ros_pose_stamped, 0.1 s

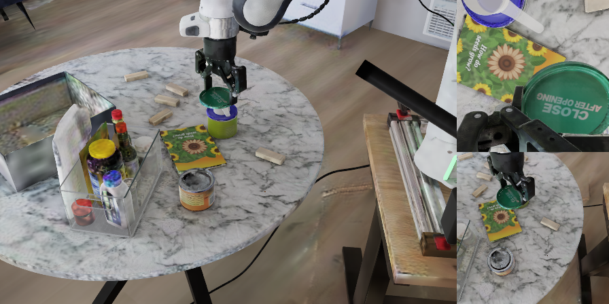R 551 -14 188, 1 -1 -100, -78 62 -1, 82. Camera 425 992 814, 8 -78 -62, -99 -10 -1
pose: {position: {x: 0.5515, y: -0.0144, z: 0.1877}, orientation: {x: -0.434, y: 0.901, z: -0.005, w: 0.001}}
gripper: {position: 0.0821}

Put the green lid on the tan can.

pose: {position: {x: 0.5668, y: 0.0232, z: 0.1918}, orientation: {x: -0.456, y: 0.890, z: 0.001, w: -0.001}}
gripper: {position: 0.0423}
